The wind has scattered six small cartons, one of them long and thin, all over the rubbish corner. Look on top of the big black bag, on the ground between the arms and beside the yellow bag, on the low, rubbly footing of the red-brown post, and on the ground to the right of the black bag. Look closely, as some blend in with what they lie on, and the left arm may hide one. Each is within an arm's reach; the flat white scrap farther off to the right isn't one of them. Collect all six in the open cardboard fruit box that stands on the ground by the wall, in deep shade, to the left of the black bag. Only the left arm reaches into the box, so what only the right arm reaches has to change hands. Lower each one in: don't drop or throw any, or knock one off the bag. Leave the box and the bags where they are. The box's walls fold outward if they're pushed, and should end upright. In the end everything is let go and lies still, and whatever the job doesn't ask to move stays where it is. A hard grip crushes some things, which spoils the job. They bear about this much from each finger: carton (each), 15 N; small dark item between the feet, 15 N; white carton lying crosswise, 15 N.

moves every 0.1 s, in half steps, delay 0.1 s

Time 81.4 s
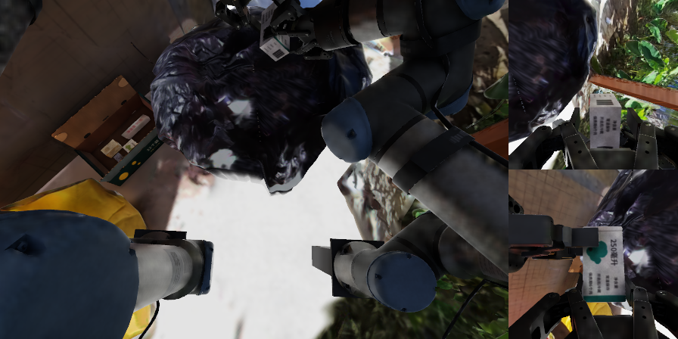C574 R509596346436566540571571496051 L511595359571570497570429497064

L502500499499500503475
L502500499499500503475
L500500500500500500490
hold
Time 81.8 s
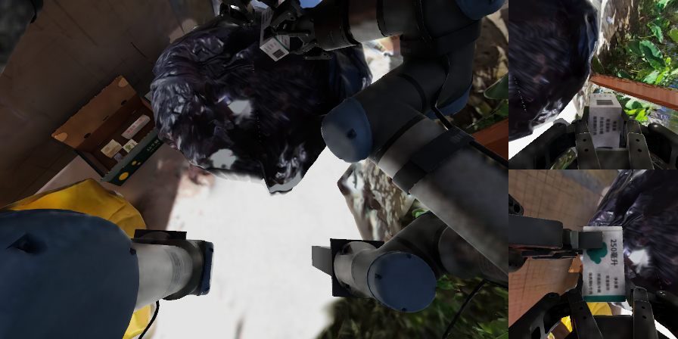C574 R509596346437566540571571496051 L511595359571571496571429497039

hold
hold
hold
R498500501500498500530
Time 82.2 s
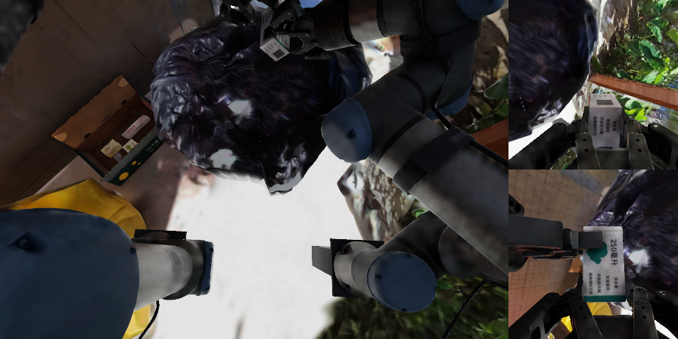C574 R509596346436566540571571496052 L511595359571571496571429498039

R498500501500498500530
R504498498500500500529
R509498496500502500516
R533472480
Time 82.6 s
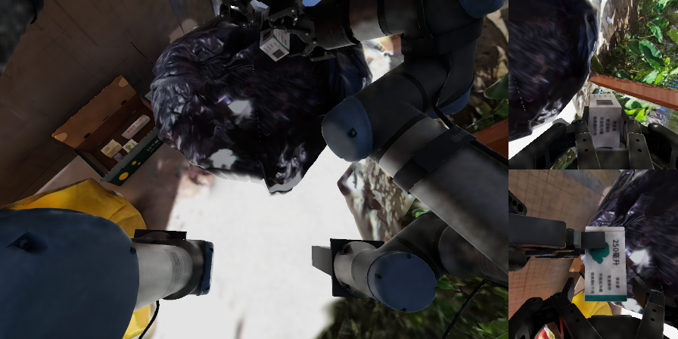C574 R509595346436566540571571496082 L511595359571571496571429498039

R555446465
R574424454
R576420454
R552444468
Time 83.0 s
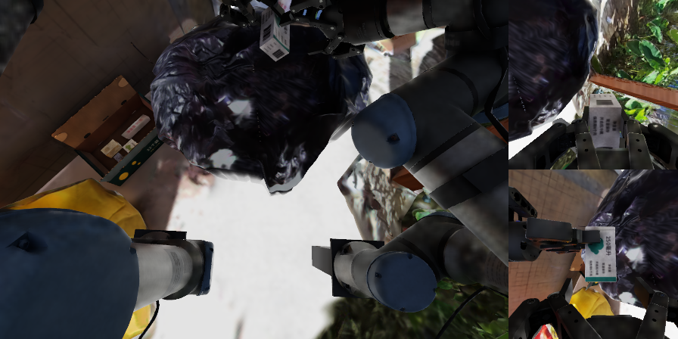C574 R521584339436566541571571496082 L511595359571571496571429498039

R525472483
R505496496
R504496498
hold
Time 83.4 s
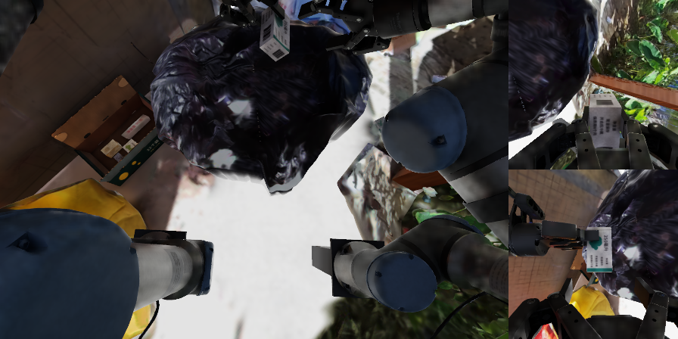C574 R524580337436565541570571496082 L511595359571571496571429498039

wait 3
L478512524500496504500
L412544590501484517500
L308592674498466533500
L341574639498472527500
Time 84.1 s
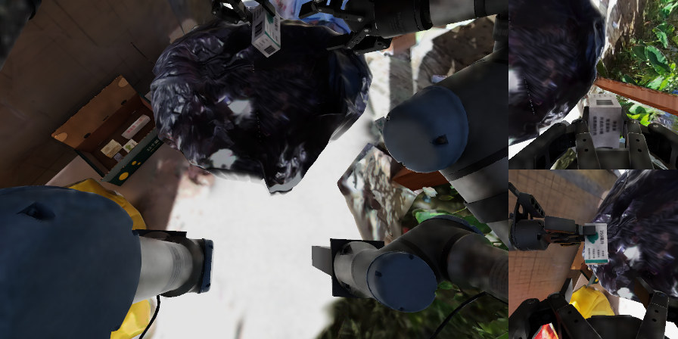C574 R524580337436565541570571496082 L497602373564577502577436504039

L274598660496462532500
L187628676493450542500
L218614655494456537500
L190618619492454538500
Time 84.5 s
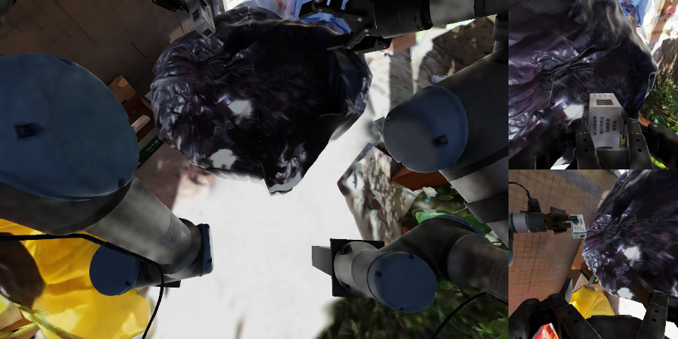C574 R524580337436565541570571496082 L447624404542590514585456530039

L142626593489448541500
L181610577491454536500
L221596532489460531500
L251584509491464525500
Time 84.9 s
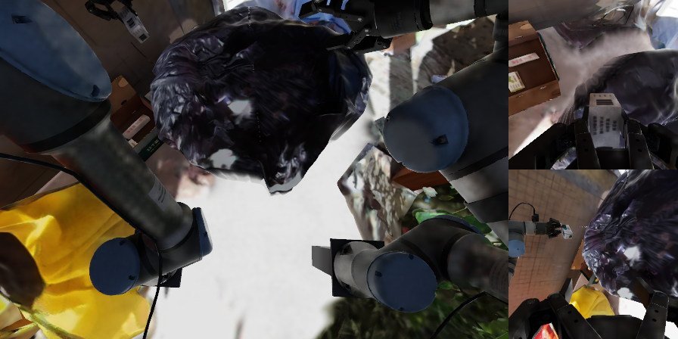C574 R524580337436565541570571496082 L398641416519597517582475552039

L284572506492468523500
L388538496496484512500
L465512499498496505500
L471510499
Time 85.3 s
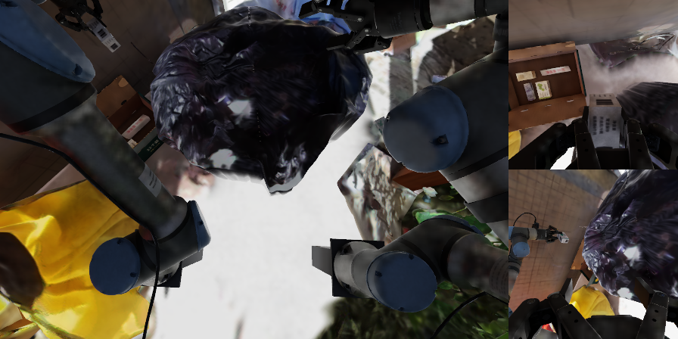C574 R524580337436565541570571496082 L366651416505599515574486566039

hold
hold
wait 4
L493520503
L473570509498498501500
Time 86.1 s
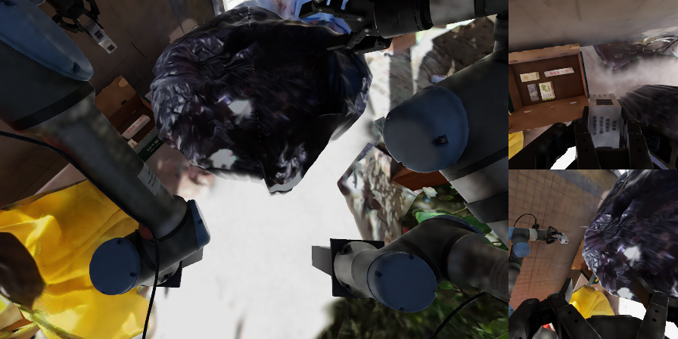C574 R524580337436565541570571496082 L366652416505599514575487565039

L446646511496494502500
L422722504492492501500
L410782487492490501500
L440694486494494502500
